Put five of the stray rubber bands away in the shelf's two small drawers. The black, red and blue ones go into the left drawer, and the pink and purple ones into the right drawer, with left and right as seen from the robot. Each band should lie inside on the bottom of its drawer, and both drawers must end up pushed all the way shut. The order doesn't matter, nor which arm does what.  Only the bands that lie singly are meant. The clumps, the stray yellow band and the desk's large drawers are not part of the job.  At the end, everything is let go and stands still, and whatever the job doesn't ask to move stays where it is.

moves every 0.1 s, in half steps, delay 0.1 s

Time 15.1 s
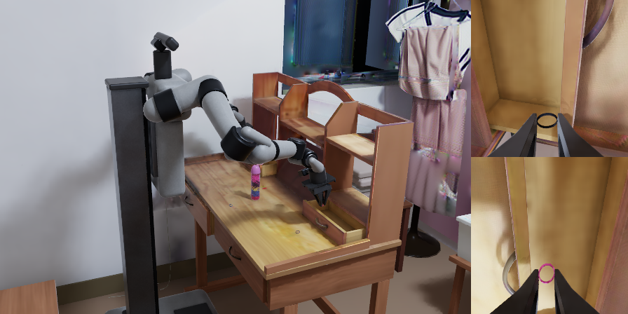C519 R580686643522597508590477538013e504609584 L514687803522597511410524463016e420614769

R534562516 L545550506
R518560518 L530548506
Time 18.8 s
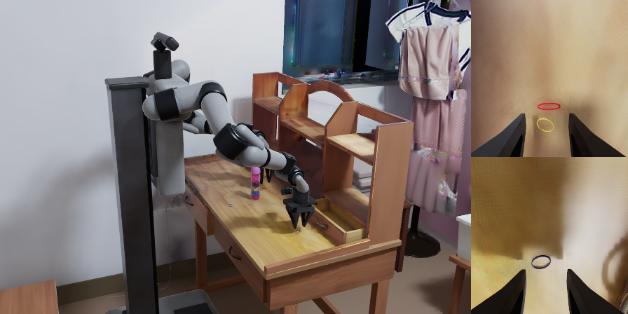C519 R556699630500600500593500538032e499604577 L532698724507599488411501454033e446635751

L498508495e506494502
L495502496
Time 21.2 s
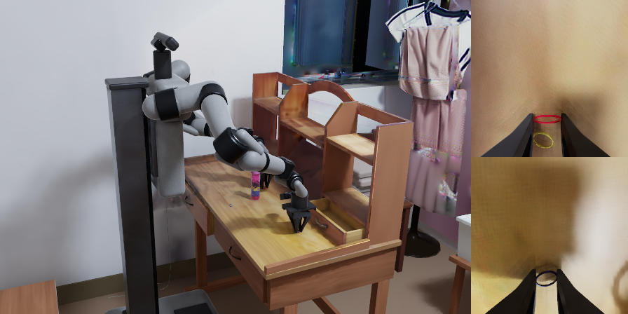C519 R556704630501600500592500538016e499607578 L531704724507599489411501454021e446635751

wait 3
R497490501 L502490501
R497480501 L501478503
R504454502501500498490 L501444513
R518428494500500494490 L500416526
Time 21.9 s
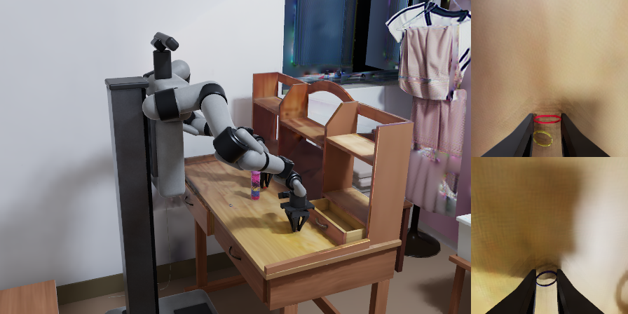C519 R554702631499600501592501539016e499606577 L531701724507599488411500454021e446634751

R555410499504500484490 L481414561507502494490
R589402504505502476490 L461422590512502492490
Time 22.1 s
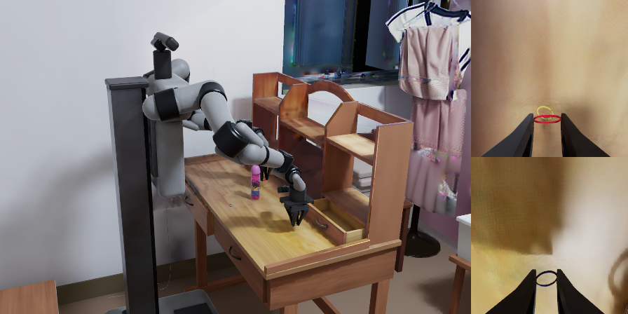C519 R554696631500600502592499539016e499601576 L531692726508599488411502455021e444630755

R615420515507502473490 L436456619518502492490e416430563
R625444523511500472490 L428482624518504492490e404430554
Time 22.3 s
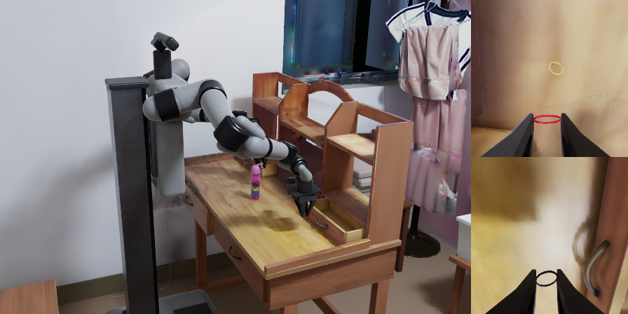C519 R564687632508600503592491538016e500599577 L527684737512599493411508456021e438624761

R613490525509500478490 L453492636519504491490
R597520527508498482490 L485490643519504491490
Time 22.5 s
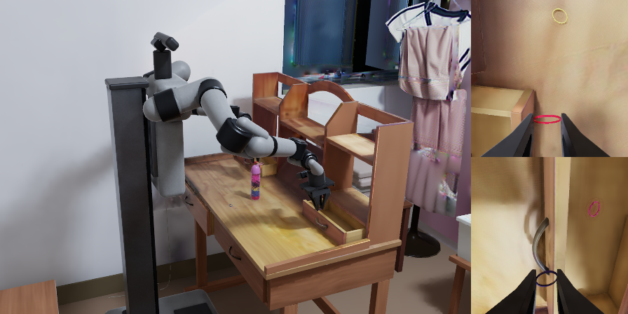C519 R576683633517598506591482537016e502602579 L521682750516599499411514458021e430618766

R567544527506498490490 L521502628515504489490
R547554523505500493490 L542514619515504491490
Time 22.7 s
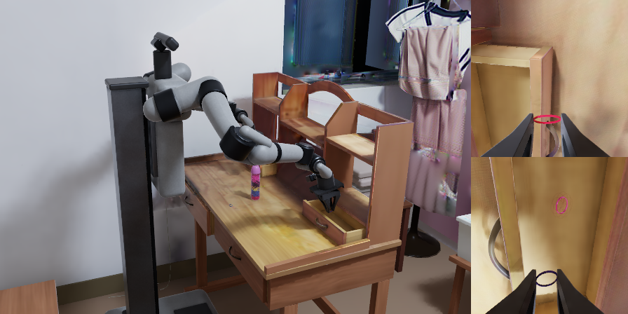C519 R584688635521597508590477537016e504608583 L522681764520598505410521461021e425614768

R535548519504500495490 L542544582509502495490
R526544515 L545560549504502495490
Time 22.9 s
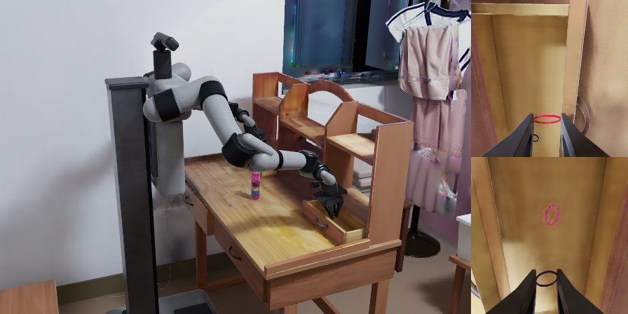C519 R588694636522597508590476537016e505614587 L525684776522597509411524462021e427615768

R520530510 L537562522
R515518506 L528556511
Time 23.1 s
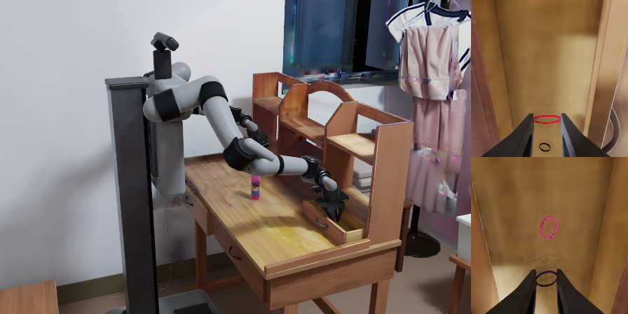C519 R589699637522597509590476537016e505618590 L529691780523597510411525462021e430620766

R514502503502500496514 L522540500
R513494499502500496508 L513528499
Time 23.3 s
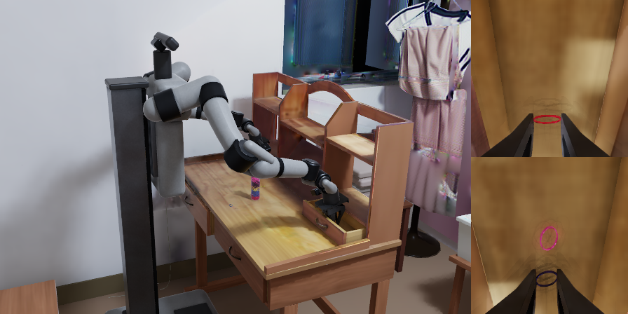C519 R589701638522597509590476537016e506619591 L531697781523597510411525462021e433623764

R512490498502500496506 L509510499501502498514
R510492497 L506502500501502498508
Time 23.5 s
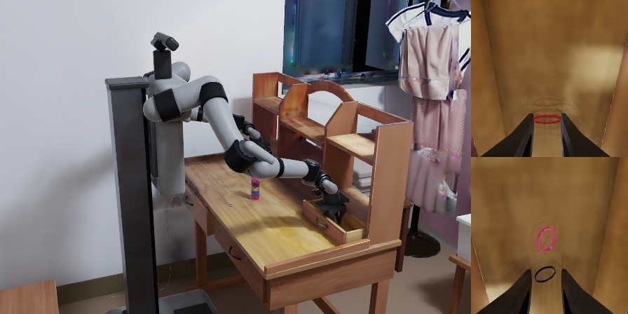C519 R590701638522597509590476537024e506620591 L532699781524597509411525462021e434625763

R510492497 L504498502503502499506
R510492497
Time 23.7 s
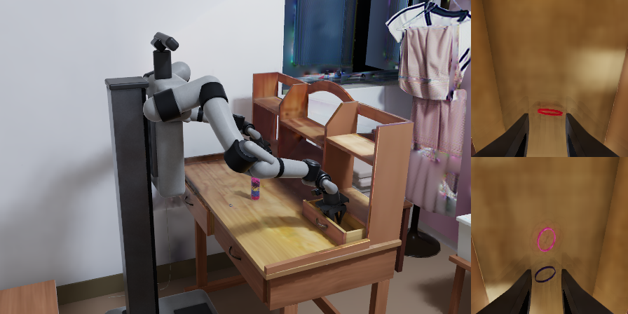C519 R590701638522597510590476537024e506620591 L532699781524597509411526463028e434625763

R507494499
R505496498
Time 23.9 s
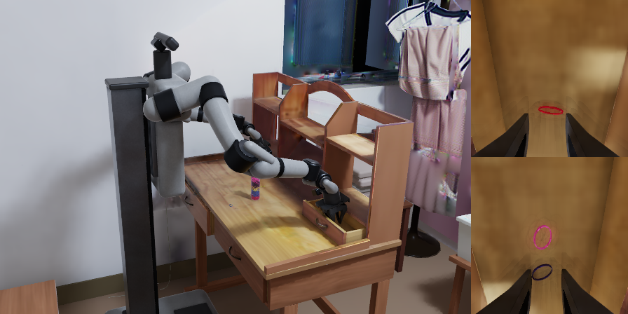C519 R590701638523597510589475537024e506620591 L532699781524597510411526463028e434625763

R503498499
hold
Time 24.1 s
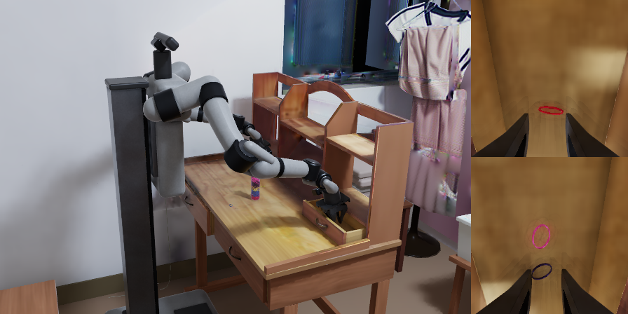C519 R591701638523597510589475537024e506620591 L532699781524597510411526463028e434625763

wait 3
L496486498
L493472497
L483436489
